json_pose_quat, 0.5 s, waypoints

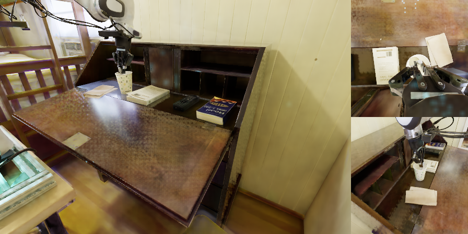R 572 27 123, -25 -1 -97, -1 100 -1, 19. Camera -11 -696 307, 74 49 -46, 55 -83 0
{"arm": {"position": [0.572, 0.027, 0.123], "rotation": [0.128, 0.004, -0.992, 0.004], "gripper": 0.019}}

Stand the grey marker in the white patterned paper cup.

{"arm": {"position": [0.570, 0.027, 0.123], "rotation": [0.124, 0.010, -0.992, 0.000], "gripper": 0.001}}
